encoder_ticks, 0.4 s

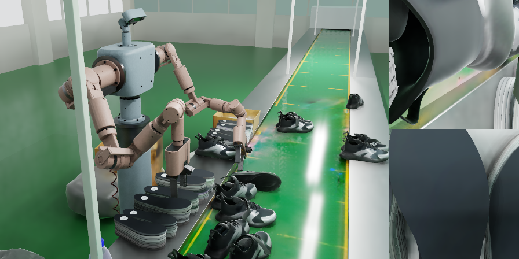R joints -54 65 89 -103 32 137 9, 423 -416 154, 0 0 -100, 1 -100 0, 82. L joints -115 -86 122 -73 -66 57 -15, 538 78 56, 19 -83 -52, -9 -54 84, 58. Camera 948 -1676 890, -32 88 -34, 94 34 0
1434,2784,3062,873,2408,3609,2149,82,744,1074,3435,1218,1296,2693,1880,58

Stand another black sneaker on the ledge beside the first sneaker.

1434,2784,3062,873,2408,3609,2149,82,730,1010,3432,1331,1281,2651,1960,58
